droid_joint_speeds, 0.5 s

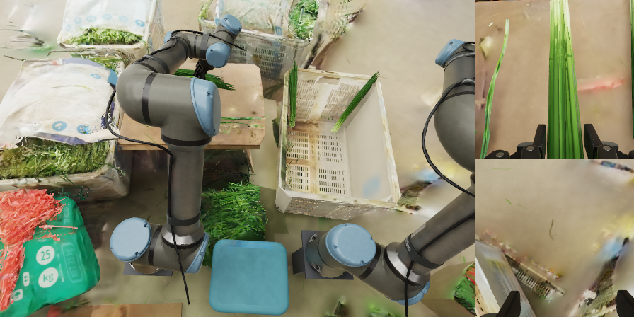R joints -122 -116 -79 -59 90 2, 552 -811 220, 25 -17 -95, -57 -82 0, 87. L joints -98 -127 -76 -74 121 -101, 683 210 111, -1 54 -84, 100 2 -1, 39. Camera -131 26 956, 46 -1 -89, 2 -100 2

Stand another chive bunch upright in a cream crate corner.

[0.00, 0.00, 0.01, -0.01, 0.00, -0.01, 0.00, -0.09, 0.09, -0.05, -0.01, -0.07, 0.02, 0.57]
